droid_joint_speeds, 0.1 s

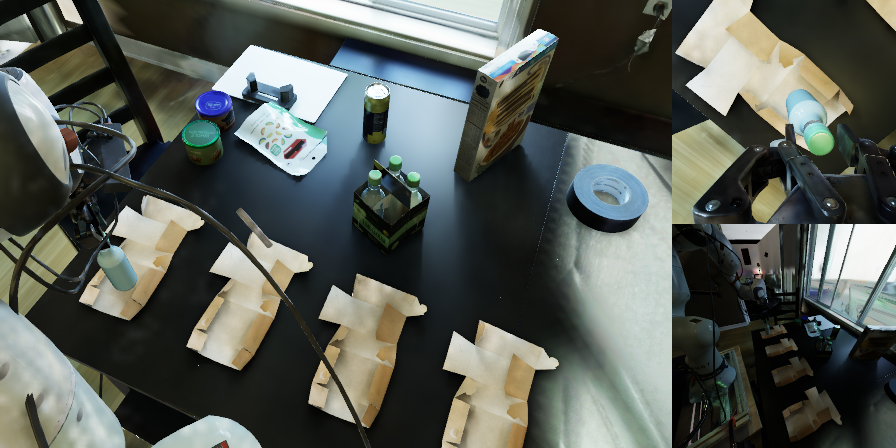R joints 53 19 -13 -127 4 146 -86, 422 356 169, 2 -2 -100, -82 -57 0, 44. Camera 0 -175 955, 56 14 -81, 24 -97 0

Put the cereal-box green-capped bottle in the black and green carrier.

[-0.04, -0.01, 0.03, -0.03, 0.05, 0.05, -0.08, 0.50]
